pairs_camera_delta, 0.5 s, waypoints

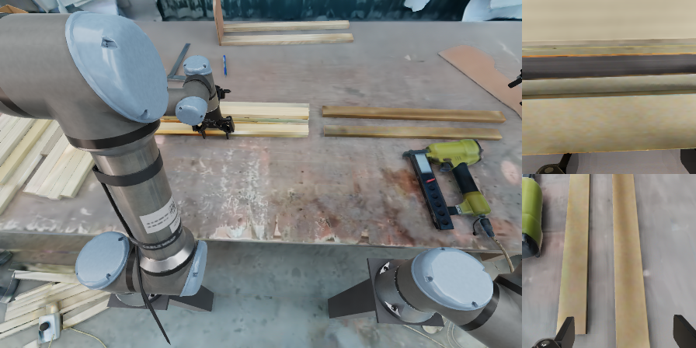R 875 -271 871, -49 42 76, 8 -85 52, 87. L -170 -140 967, 3 52 85, 100 4 -5, 88. Camera 757, -3 -52 -85

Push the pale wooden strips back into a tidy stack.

R: rotation rx=-0.1 ry=+0.0 rz=-0.1 grip=+1 | L: position x=+1 y=-7 z=+6 rotation rx=-0.2 ry=+0.0 rz=+0.1 grip=-1
